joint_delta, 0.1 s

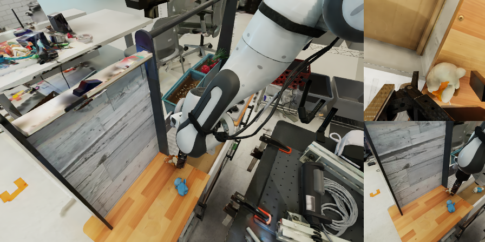R joints -2 59 7 -107 17 172 -41, 603 66 135, 11 15 -98, -44 89 9, 70. Camera 346 403 800, 42 -56 -71, -80 -60 0

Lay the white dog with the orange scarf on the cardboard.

R502510498513499501500499
